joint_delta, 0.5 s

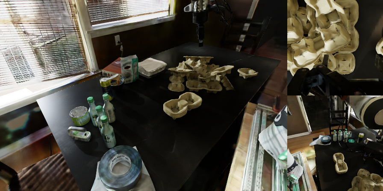R joints -11 10 -25 -117 -5 121 -54, 436 -341 297, -15 -7 -99, -38 92 0, 80. Camera 199 506 540, 50 -64 -58, -80 -59 -4

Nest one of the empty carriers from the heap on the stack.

R461583502616509464407499
